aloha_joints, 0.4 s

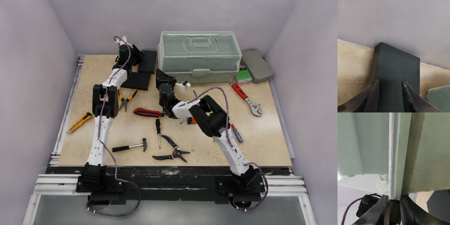R joints 44 140 87 54 44 91, 531 56 137, 100 -2 -2, -2 2 -100, 14. L joints -7 160 134 6 6 -37, 719 174 55, 90 -22 -37, 4 -81 58, 34. Camera -159 14 975, 48 -1 -88, 0 -100 1
[-0.127, 2.796, 2.342, 0.103, 0.111, -0.641, 0.37, 0.774, 2.450, 1.526, 0.934, 0.773, 1.590, 0.15]

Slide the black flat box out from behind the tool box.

[-0.124, 2.839, 2.351, 0.080, 0.103, -0.644, 0.37, 0.784, 2.462, 1.522, 0.951, 0.763, 1.596, 0.00]
